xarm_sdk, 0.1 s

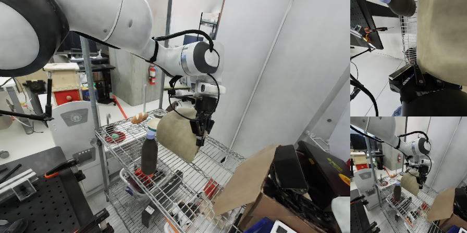R 693 -173 228, -31 -30 -90, 95 1 -32, 10. Camera 310 -390 559, 64 60 -49, 73 -67 13
arm.set_servo_cartesian([693.3, -173.3, 227.7, -160.3, 16.5, 96.5])
arm.set_gripper_position(100)

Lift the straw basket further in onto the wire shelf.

arm.set_servo_cartesian([697.3, -201.1, 200.8, -159.7, 17.3, 96.6])
arm.set_gripper_position(0)
